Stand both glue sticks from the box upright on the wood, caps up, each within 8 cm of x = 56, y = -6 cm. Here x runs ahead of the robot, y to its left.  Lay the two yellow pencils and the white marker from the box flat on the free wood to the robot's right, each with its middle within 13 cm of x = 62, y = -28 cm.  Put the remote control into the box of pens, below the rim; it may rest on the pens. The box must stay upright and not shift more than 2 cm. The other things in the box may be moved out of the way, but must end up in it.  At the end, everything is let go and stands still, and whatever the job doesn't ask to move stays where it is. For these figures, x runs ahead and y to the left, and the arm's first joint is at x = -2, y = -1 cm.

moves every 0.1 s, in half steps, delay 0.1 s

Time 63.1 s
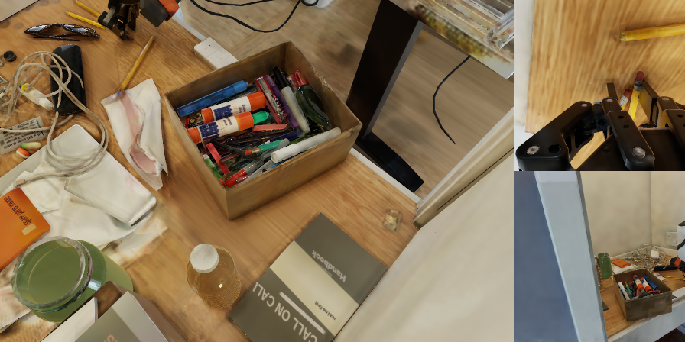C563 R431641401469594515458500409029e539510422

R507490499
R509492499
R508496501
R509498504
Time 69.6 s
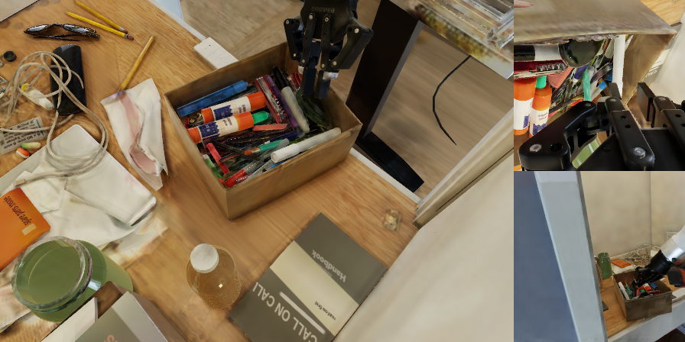C563 R519608336488573433567456440023e550488448

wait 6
R497518486
R492538468
R487550453
R487556444501500498500
R490552448
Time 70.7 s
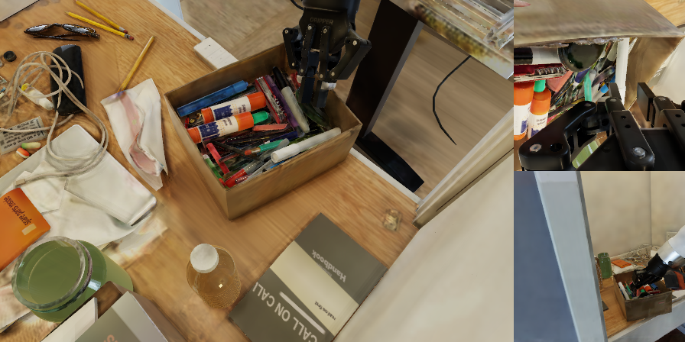C563 R519612334487574434567457440023e549490444

R488548456
R487544464
R486540470
R489536474
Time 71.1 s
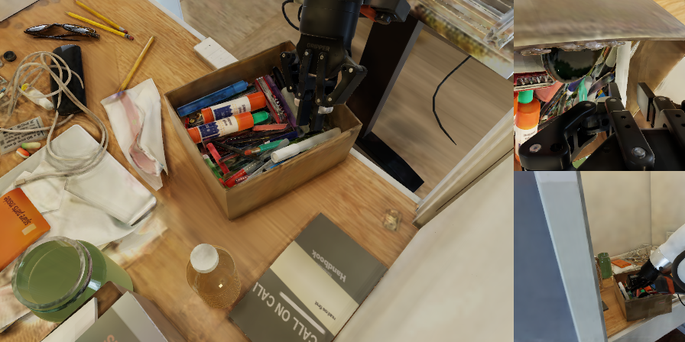C563 R518617328488574434568457440023e546494438

R490532476
R493528480
R494526482
R495526485
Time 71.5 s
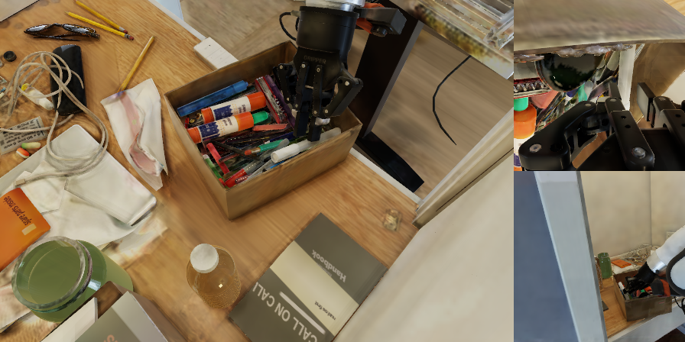C563 R518620326488574434568457440023e544497435

R495526487
R497524488
R496522490
R495518491
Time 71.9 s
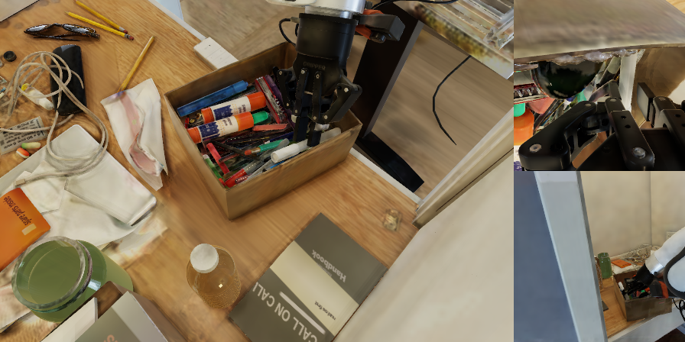C563 R518621324488574433568457440023e543498433

R496516494
R495514496
R495514496
R498512495
